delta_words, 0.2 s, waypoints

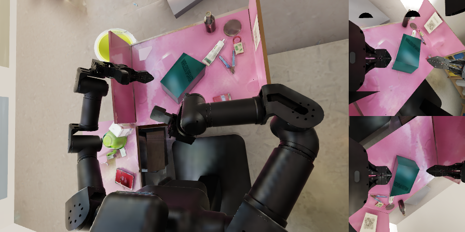R -206 727 102, -16 80 58, 51 -44 74, 0. L -400 731 207, 51 86 5, -40 29 -87, 0. Camera 853, -35 94 1, 94 35 0

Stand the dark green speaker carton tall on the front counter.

R left 3 down 3 tipaway 0 L right 1 down 3 away 2 cw 1 tipleft 1
